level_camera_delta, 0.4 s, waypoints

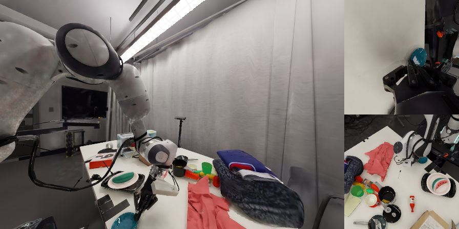R -143 462 409, -43 85 -31, -69 -53 -50, 7. Camera 480, 0 3 100, 100 -2 0

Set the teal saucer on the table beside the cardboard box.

R512482528492511512493
